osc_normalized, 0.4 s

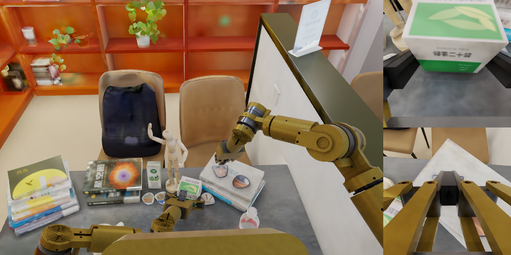R 695 -156 136, 50 4 -86, 9 -100 1, 0. L 610 -19 29, 73 -23 -64, -29 -96 0, 83. Camera -111 15 1014, 76 -4 -65, -5 -100 1

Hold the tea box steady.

[0.000, 0.000, 0.000, 0.000, 0.000, 0.000, 1.00, -0.137, 0.033, 0.007, 0.000, 0.000, 0.000, -0.65]
